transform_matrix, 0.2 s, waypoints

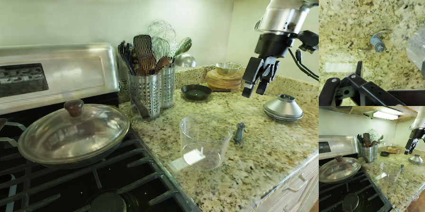R 475 46 160, 1 18 -98, -18 97 18, 88. Camera 198 500 363, 79 -42 -45, -47 -88 -1
matrix: -0.984 -0.179 0.009 0.475 -0.174 0.967 0.184 0.046 -0.041 0.180 -0.983 0.160; gripper: 0.088

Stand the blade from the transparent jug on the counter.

matrix: -0.983 -0.182 0.007 0.477 -0.178 0.967 0.185 0.048 -0.041 0.180 -0.983 0.160
